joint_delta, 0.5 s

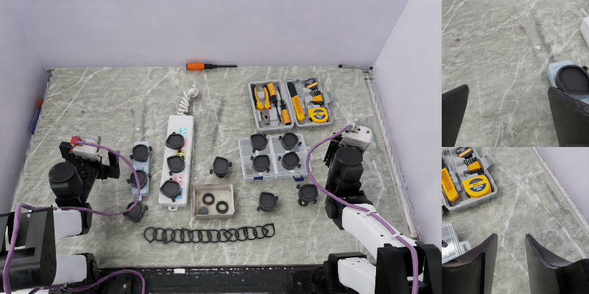R joints 3 65 18 32 25 3, 335 -355 143, 90 -37 -23, -36 -93 6, 32. L joints 7 78 10 58 15 9, 345 310 107, 98 -13 -17, -15 -98 -10, 88. Camera -160 -4 976, 51 -2 -86, -1 -100 1

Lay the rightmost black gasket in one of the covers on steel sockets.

R671375618010554593485
